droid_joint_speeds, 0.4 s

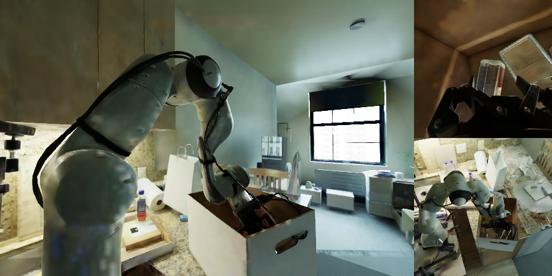R joints -7 31 0 -124 -61 139 1, 518 -161 88, -5 -59 -81, -73 57 -37, 88. Camera -107 -349 498, 81 59 1, 59 -81 -1

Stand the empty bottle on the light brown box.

[0.00, 0.21, -0.03, 0.16, -0.04, 0.05, 0.04, 0.01]
